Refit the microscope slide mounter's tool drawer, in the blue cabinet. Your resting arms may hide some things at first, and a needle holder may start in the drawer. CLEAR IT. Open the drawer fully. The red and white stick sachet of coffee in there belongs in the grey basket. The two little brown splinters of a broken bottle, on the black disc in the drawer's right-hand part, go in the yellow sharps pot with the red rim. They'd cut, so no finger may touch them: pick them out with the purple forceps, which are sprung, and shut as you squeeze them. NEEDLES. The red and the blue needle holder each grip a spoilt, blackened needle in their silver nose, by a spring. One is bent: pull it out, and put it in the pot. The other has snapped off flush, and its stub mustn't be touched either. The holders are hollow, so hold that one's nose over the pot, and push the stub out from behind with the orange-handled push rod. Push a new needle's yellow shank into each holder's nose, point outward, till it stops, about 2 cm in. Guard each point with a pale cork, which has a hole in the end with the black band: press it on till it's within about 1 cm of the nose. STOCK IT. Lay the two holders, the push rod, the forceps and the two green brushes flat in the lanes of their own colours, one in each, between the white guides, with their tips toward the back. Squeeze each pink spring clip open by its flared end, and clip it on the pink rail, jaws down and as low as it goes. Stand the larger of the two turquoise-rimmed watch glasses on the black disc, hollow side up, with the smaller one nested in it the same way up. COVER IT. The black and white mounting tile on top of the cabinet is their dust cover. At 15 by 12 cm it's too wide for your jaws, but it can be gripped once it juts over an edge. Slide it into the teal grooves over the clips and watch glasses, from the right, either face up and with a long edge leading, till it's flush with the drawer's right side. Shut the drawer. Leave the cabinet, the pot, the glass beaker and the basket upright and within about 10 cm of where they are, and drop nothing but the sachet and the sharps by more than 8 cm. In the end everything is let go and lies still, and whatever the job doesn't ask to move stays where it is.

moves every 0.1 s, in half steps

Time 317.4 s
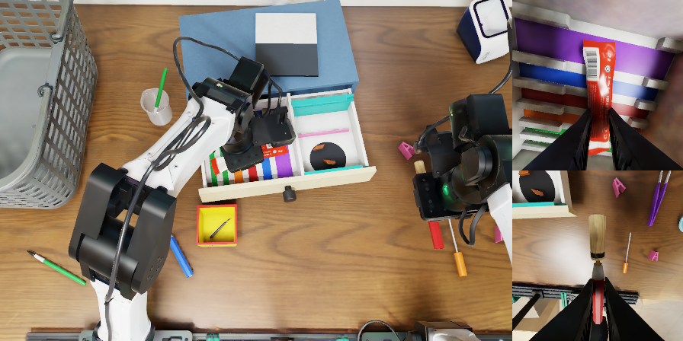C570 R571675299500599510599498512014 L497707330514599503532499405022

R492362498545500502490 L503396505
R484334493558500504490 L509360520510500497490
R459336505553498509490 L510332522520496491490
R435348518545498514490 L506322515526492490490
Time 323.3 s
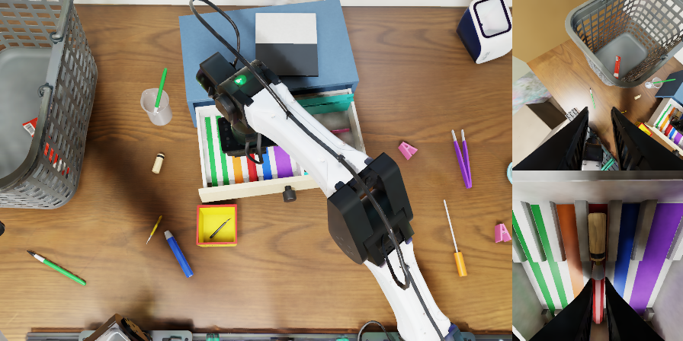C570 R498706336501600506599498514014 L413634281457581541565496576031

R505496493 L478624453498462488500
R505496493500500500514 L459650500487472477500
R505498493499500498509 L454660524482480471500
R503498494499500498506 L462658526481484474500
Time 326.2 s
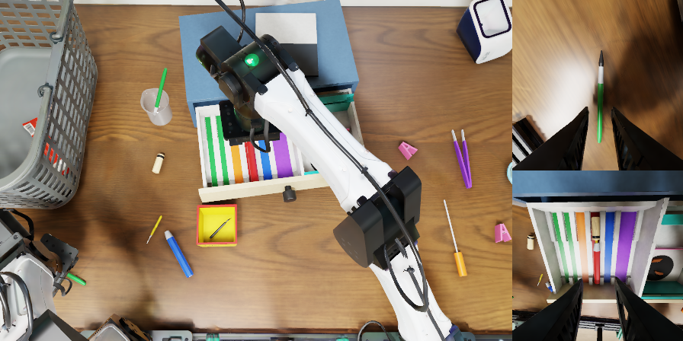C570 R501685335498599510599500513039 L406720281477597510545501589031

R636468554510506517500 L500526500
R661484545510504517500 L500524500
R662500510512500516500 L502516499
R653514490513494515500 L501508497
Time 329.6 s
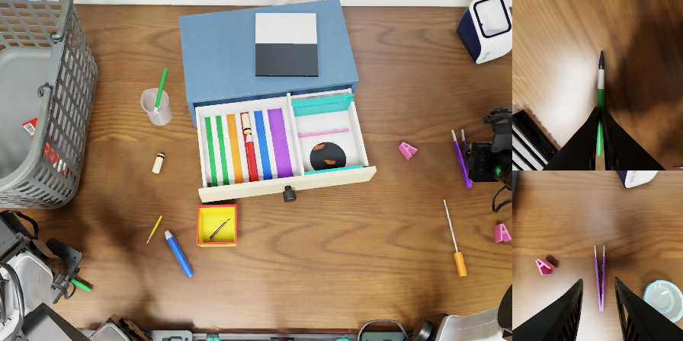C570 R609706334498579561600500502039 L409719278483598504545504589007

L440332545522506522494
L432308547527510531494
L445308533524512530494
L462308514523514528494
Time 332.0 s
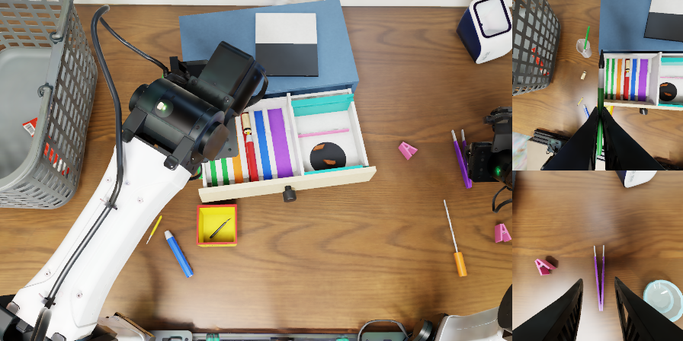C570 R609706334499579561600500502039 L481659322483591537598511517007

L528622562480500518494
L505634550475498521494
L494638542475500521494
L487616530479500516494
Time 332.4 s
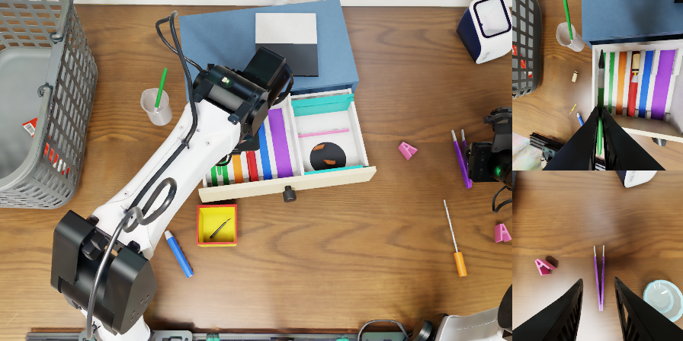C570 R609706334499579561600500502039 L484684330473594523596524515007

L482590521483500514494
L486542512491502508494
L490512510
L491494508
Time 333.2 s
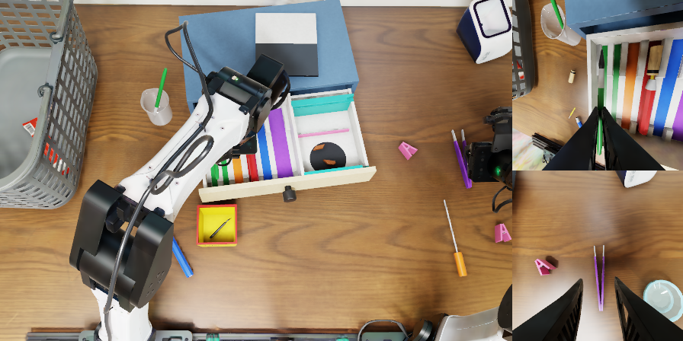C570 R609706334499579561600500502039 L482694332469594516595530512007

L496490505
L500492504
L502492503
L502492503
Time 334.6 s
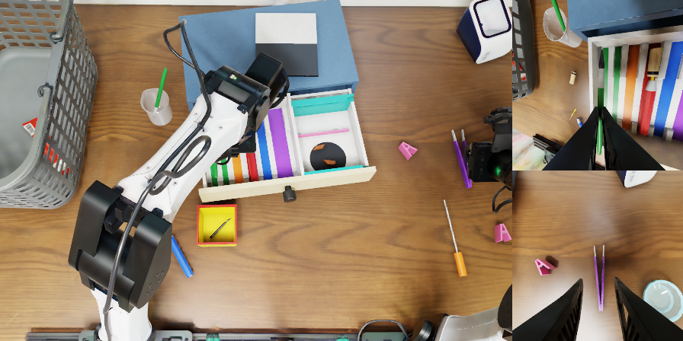C570 R609706334499579561600500502039 L482693332469593517595530512007

hold
hold
hold
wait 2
L497528504
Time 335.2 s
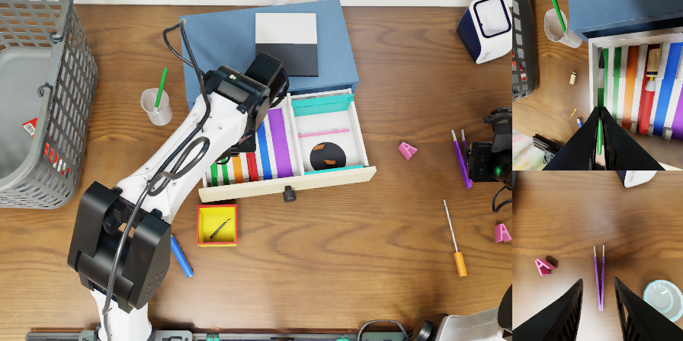C570 R609706334499579561600500502039 L482693333470593518595529513007

L496556505
L487572493
L481578479488500507494
L484568479488500507494
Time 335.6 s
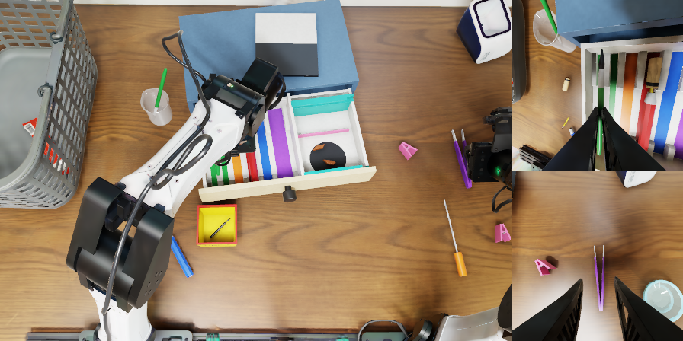C570 R609706334499579561600500502039 L482699335472593522596526515007

L487562480488502507494
L487552480488502507494
L488544479488502507494
L489540481488500507494
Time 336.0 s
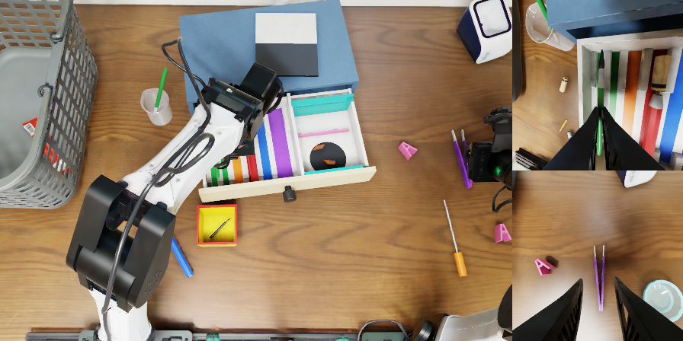C570 R609706334499579561600500502039 L482701335472593522596526514007

L489538481488500507494
L489536481488500507494
L489536481488500507494
L491532484490500506514
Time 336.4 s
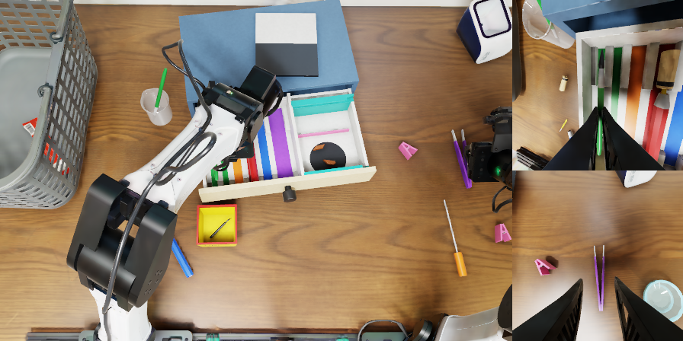C570 R609706334499579561600500502039 L481703334470593520595527514008

L494526490491500505508
L497514495495500503505
L499506498
hold
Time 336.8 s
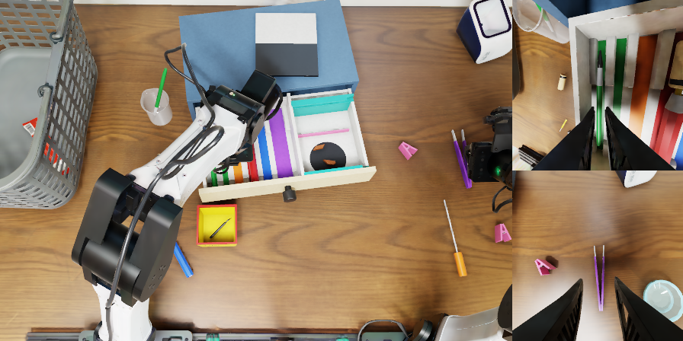C570 R609706334499579561600500502039 L481706333469593517595529513015

hold
hold
hold
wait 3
R501528511 L504472500
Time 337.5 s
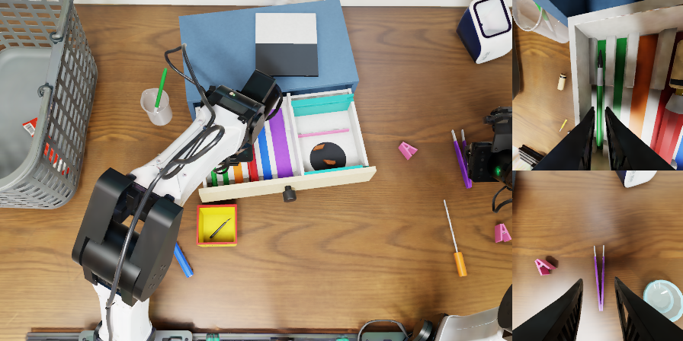C570 R609706335499579562600500502039 L480706333469593517595530513015

R501556522 L507448501
R497576520 L517408509
R490582515493500504500 L523382517510500494500
R489562509493500504500 L499384487510498490524
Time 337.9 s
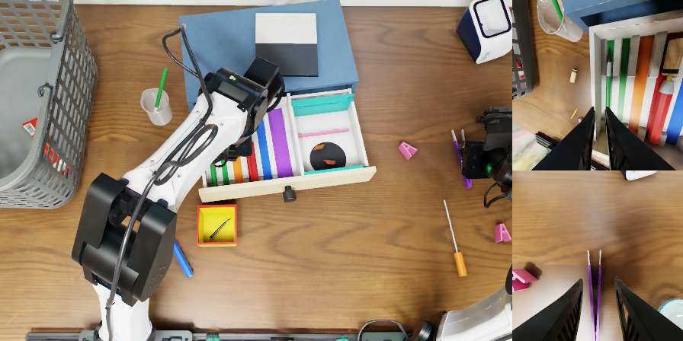C570 R610717339499578562600500502039 L480696331466593512594533511021

R489544504495500503500 L472396454510496485524
R493530504 L447416413508494482511
R492528507 L430438388506492478500
R491524500 L428472375501492477500
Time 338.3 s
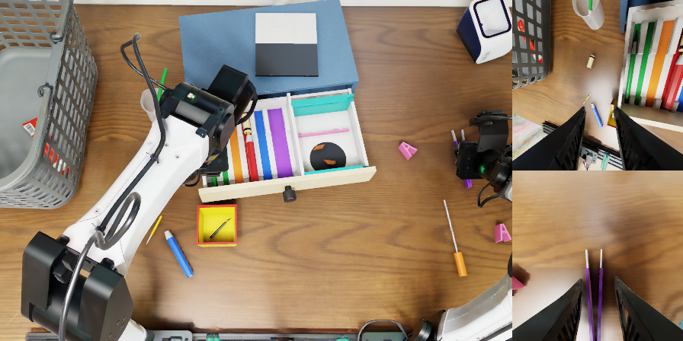C570 R610721341499578562600500502039 L469684317471595513595527516038

R492516498 L433496372498492476500
R493512495 L432516378497494474500
R493512495 L428526389500494472500
R493512495 L424536401506494469500
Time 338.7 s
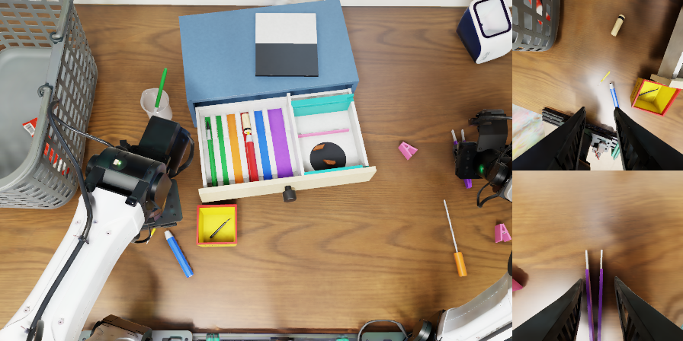C570 R610721341499578563600500502039 L453688296479597508595519525038

R493512495 L423544408508498470500
R493512495 L434546423511502471500
R492512493 L446544436513508474500
R493512492497500502467 L478526469511516482500
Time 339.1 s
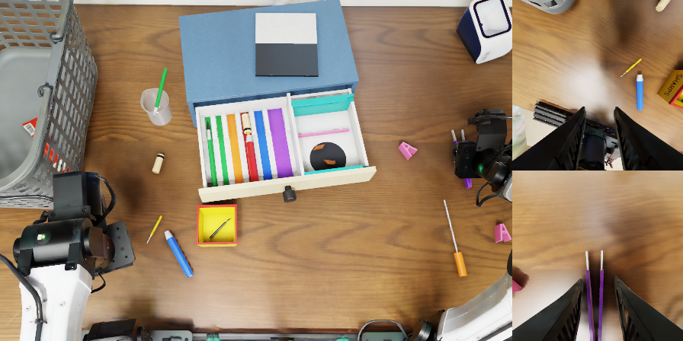C570 R610721342500578563600499502030 L438696282488599510593507535038

R493512492497500502467 L504510491509520488500
R493510492495500503486 L517500509509518491500
R492510491 L514498508509510492500
R492510491 L512496509508506493500
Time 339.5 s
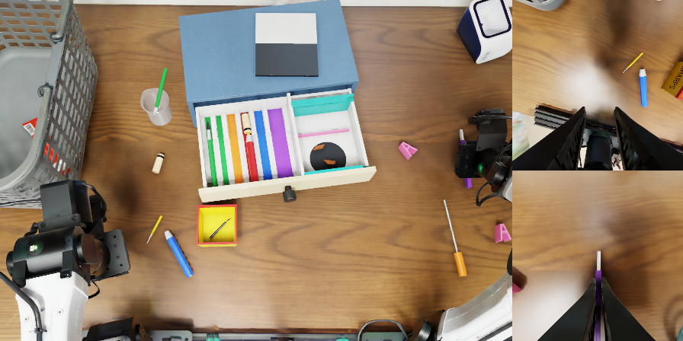C570 R610721342500578563600499501007 L438697281491599512596505529038

R494508494 L511496508508504493500
R494508494 L508496507506504494500
R494508494 L505496504
R494508494
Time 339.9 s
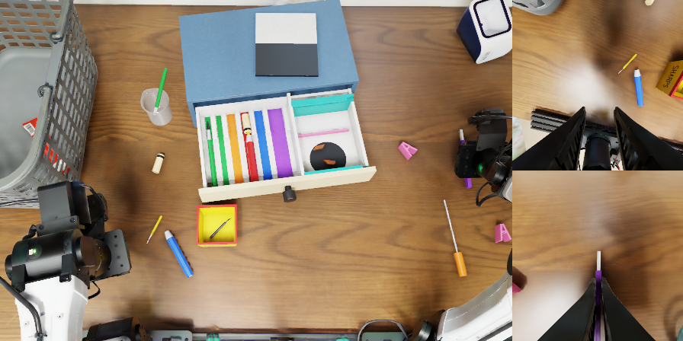C570 R610721342500578563600499501007 L439696282494599514596502527038

R494508494
R494508494
R494508494
R494508494
R494508494
R494508494
R494508494
R494508494
R494508494
R494508494
R487470498496496500500
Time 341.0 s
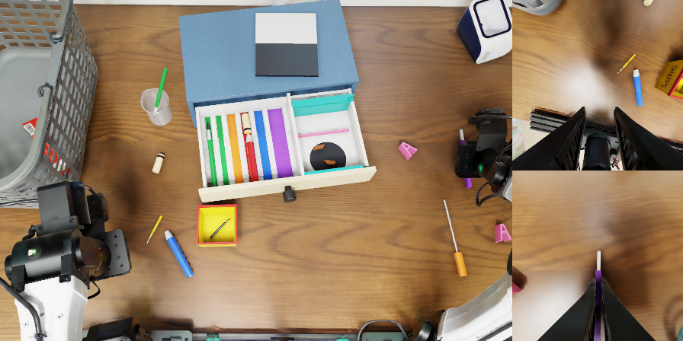C570 R610721341499578562600499502007 L439696282495599515596501527038

R480432502492490498500
R455398518488472486500
R446366551493454472500
R438338569505438460500
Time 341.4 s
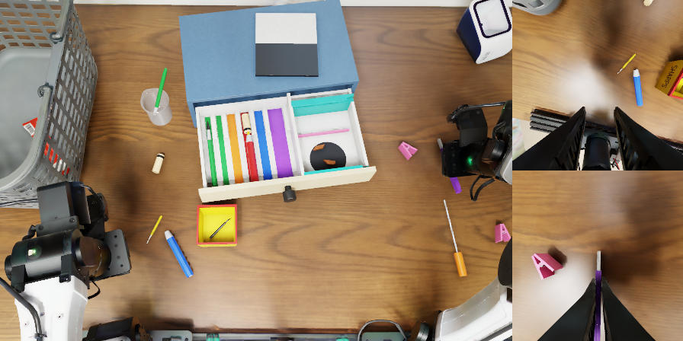C570 R597717338488591541598505517007 L439696282495599515596501527038

R438322574512430456500
R434322551512426456500
R433328535513424458500
R423342522511416459500
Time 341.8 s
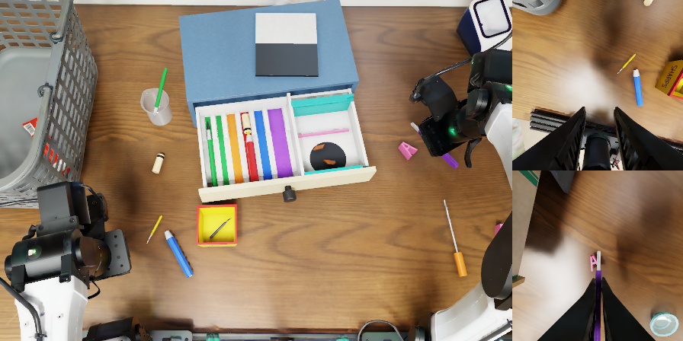C570 R581699340487596525584497554007 L439696282495599515596501527038

R414352518510408460500
R400380522507400459500
R396412526503394460500
R393456526496390461500
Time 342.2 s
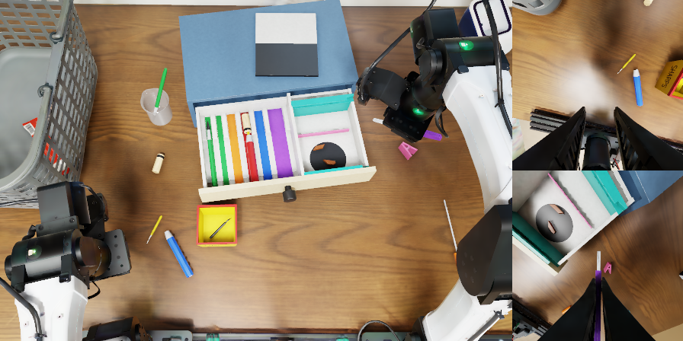C570 R561685339494599511544493589007 L439696282495599515596501527038

R395480525495390462500
R404484522497398465500
R413482517498406471500
R446486519505430481500
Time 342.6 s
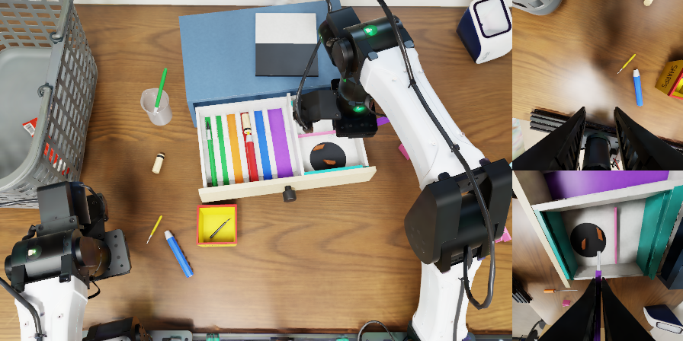C570 R541688337508600497493503600007 L439696282495599515596501527038

R472492523510452490500
R493498525511472496500
R505508525512484498500
R507504521512492500500
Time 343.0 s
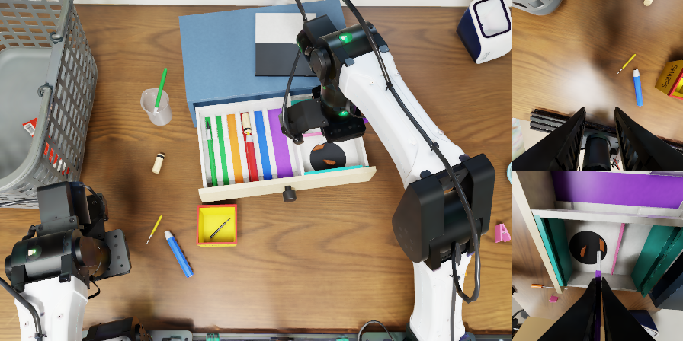C570 R539692337512599498479504598007 L439696282495599515596501527038

R507492517510494501500
R504480519511494503509
R504478519511494503509
R504478519511496503505
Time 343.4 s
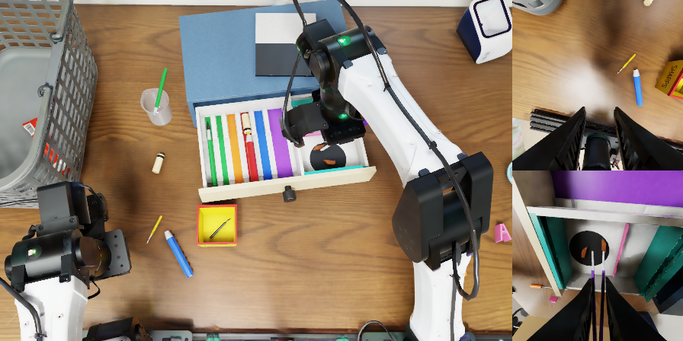C570 R539693337513599498478505597016 L439696282495599515596501527038

R505478520511496503500
R504478516511496503500
R503478514508498502500
R500478509506500503500
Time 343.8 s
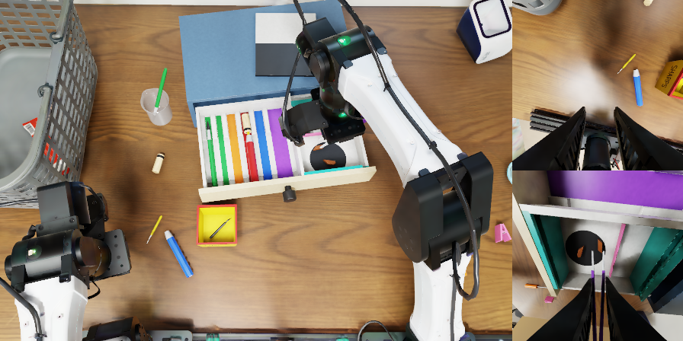C570 R539693339513599500476503597016 L439696282495599515596501527038

R501478506506500503500
R500480509506500503500
R501482506505502502500
R502486503
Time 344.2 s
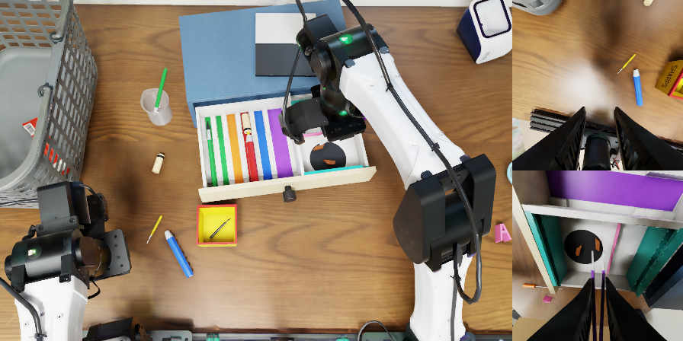C570 R538691339512599502475501597016 L439696282495599515596501527038

R504492503
hold
hold
hold
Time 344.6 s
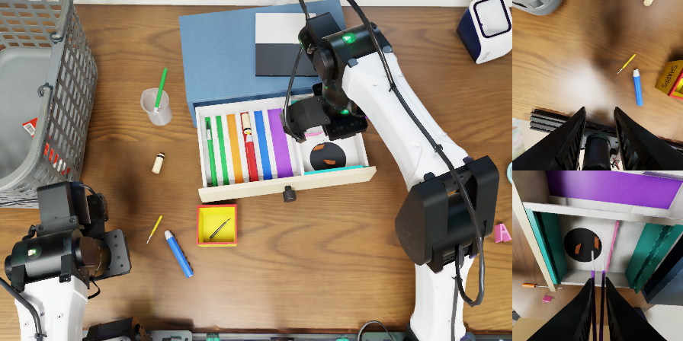C570 R539690340512599503475500597016 L439696282495599515596501527038

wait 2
R498510501
R498520501
R501530497
R501538490
R504542486495500498500
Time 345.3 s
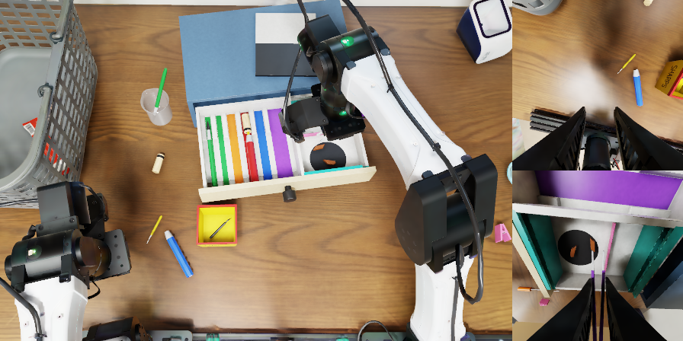C570 R538693341511599505476498597016 L439696282495599515596501527038

R504540486
R504534486495500498500
R503528485495500498500
R502526487
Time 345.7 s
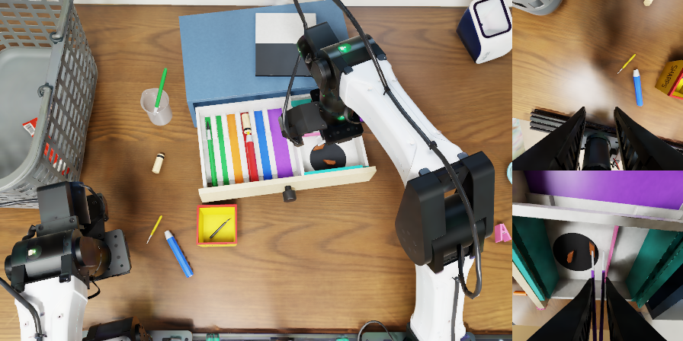C570 R538697341511599505476498597016 L439696282495599515596501527038

R504526486
R502520487
R504516486
R502514487
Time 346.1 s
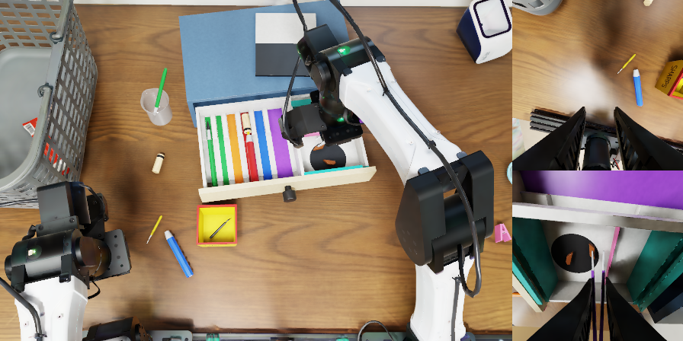C570 R538698341511599505476497597016 L439696282495599515596501527038

R502516487495500498500
R502516487495500498500
R502516487495500498500
R502514487
R500510491
